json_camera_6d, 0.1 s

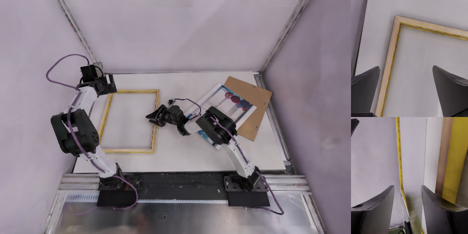R -148 7 935, -86 -25 45, 28 50 82, 43. L -390 -153 908, -14 -29 95, 98 -19 9, 85. Camera 856, -3 -51 -86
{"right": {"position": [-0.148, 0.007, 0.935], "rotation": [0.430, -0.827, 0.362, 0.280, 0.503, 0.817], "gripper": 0.043}, "left": {"position": [-0.390, -0.153, 0.908], "rotation": [-0.157, -0.938, -0.308, 0.978, -0.192, 0.086], "gripper": 0.085}}

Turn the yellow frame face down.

{"right": {"position": [-0.157, -0.009, 0.909], "rotation": [0.419, -0.859, 0.293, 0.433, 0.473, 0.767], "gripper": 0.056}, "left": {"position": [-0.390, -0.153, 0.908], "rotation": [-0.157, -0.938, -0.308, 0.978, -0.192, 0.087], "gripper": 0.086}}
